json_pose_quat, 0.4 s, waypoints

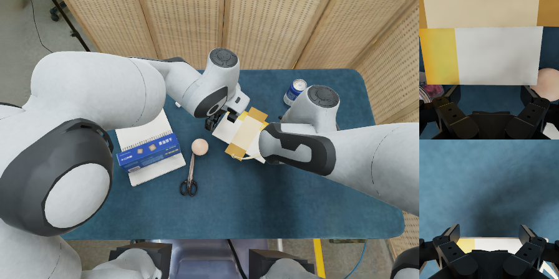R 438 -214 86, 1 2 -100, -88 47 0, 85. L 527 3 86, 0 0 -100, -88 48 0, 85. Camera 147 17 839, 37 2 -93, 6 -100 1
{"right": {"position": [0.438, -0.214, 0.086], "rotation": [0.008, -0.515, 0.857, 0.007], "gripper": 0.085}, "left": {"position": [0.527, 0.003, 0.086], "rotation": [0.002, 0.511, -0.860, -0.002], "gripper": 0.085}}

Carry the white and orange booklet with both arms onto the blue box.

{"right": {"position": [0.435, -0.182, 0.128], "rotation": [0.008, -0.523, 0.852, 0.007]}, "left": {"position": [0.511, 0.023, 0.127], "rotation": [0.010, 0.522, -0.853, 0.005]}}
